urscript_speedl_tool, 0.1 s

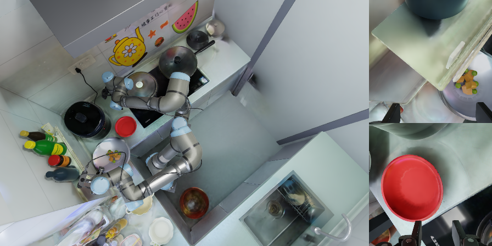R -491 1366 512, 0 95 -31, -2 31 95, 40. L -522 1150 -28, -48 87 9, 21 2 98, 87. Camera 1582, 0 96 27, 100 0 0

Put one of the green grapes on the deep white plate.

speedl(in_tool([-0.017, 0.042, -0.200, 0.22, 0.07, 0.13]), a=5) # right
rq_move(138) # right
speedl(in_tool([0.000, 0.000, 0.000, 0.00, 0.00, 0.00]), a=5) # left
rq_move(1) # left
